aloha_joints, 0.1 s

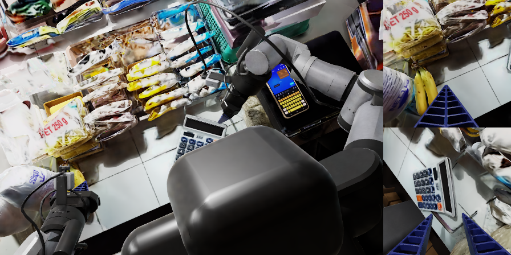R joints -36 -50 45 -83 -88 70 -108, 290 -160 108, -16 51 -84, 60 -63 -49, 53. L joints 27 81 -20 -135 9 30 38, 253 290 180, 56 -23 -79, -37 -93 0, 0. Camera 110 23 1158, 17 -7 -98, -40 -92 0
[0.473, 1.417, -0.356, -2.362, 0.151, 0.515, 0.658, 0.00, -0.628, -0.868, 0.788, -1.447, -1.538, 1.222, -1.893, 0.51]

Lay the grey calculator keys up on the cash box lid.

[0.473, 1.417, -0.356, -2.362, 0.151, 0.515, 0.658, 0.00, -0.650, -0.824, 0.792, -1.345, -1.562, 1.246, -1.958, 0.48]
